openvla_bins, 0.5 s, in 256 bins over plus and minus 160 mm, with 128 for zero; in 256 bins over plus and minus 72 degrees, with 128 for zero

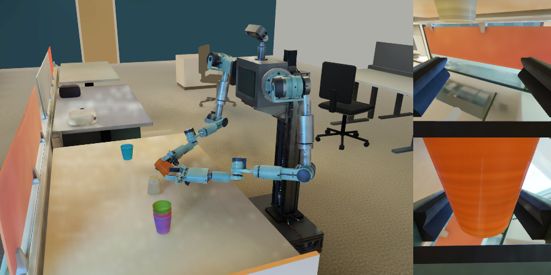R -245 141 1908, -50 31 -81, 49 -67 -56, 62. L -186 170 1731, -99 -6 10, -11 35 -93, 74. Base. Head 0 51. Camera 884, 0 -94 -34

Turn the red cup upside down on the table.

128 139 132 164 105 190 198 128 128 128 128 128 128 255 128 128 128 128 128
